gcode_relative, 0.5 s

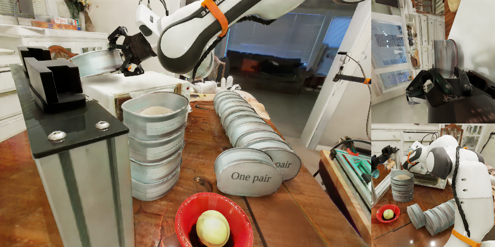R 879 81 268, 89 7 -44, -44 -4 -90, 56. Camera 443 549 363, 29 -85 -44, -92 -37 10

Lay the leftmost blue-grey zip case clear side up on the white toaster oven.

G91 G1 X0.0 Y0.2 Z-0.6 A-0.2 B-0.2 C0.0 S88.1
